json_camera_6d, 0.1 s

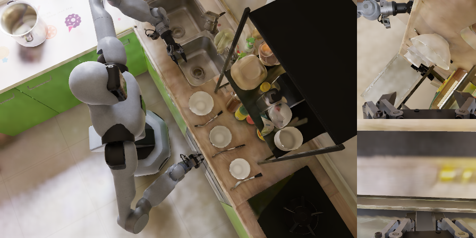R 158 242 1635, 60 -19 78, 52 83 -20, 23. L 20 -318 1422, 50 87 0, 57 -33 75, 86. Camera 1873, 0 -24 -97
{"right": {"position": [0.158, 0.242, 1.635], "rotation": [0.607, -0.523, -0.598, 0.520, 0.831, -0.199], "gripper": 0.023}, "left": {"position": [0.020, -0.318, 1.422], "rotation": [-0.656, 0.373, 0.657, 0.569, -0.327, 0.754], "gripper": 0.086}}

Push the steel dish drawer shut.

{"right": {"position": [0.165, 0.238, 1.633], "rotation": [0.595, -0.522, -0.612, 0.519, 0.830, -0.204], "gripper": 0.024}, "left": {"position": [0.020, -0.318, 1.422], "rotation": [-0.655, 0.373, 0.658, 0.570, -0.327, 0.753], "gripper": 0.086}}
